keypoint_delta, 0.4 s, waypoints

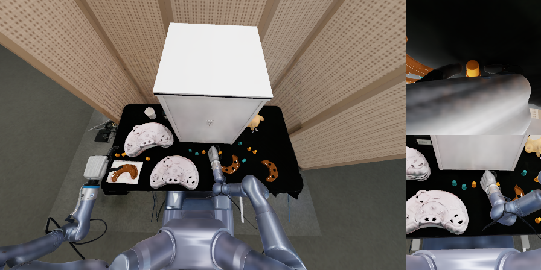R 140 889 214, 63 75 19, -50 21 84, 35, tips 5 99 113, -7 130 139, -14 88 86, -30 82 72, -47 87 67. L -444 656 127, 33 82 46, -13 -45 88, 94, tips -15 83 138, -11 163 139, 8 84 88, 24 83 75, 41 91 65. Camera 901, 2 93 37, 100 -2 0

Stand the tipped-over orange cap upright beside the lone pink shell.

R501500499497501507500499499
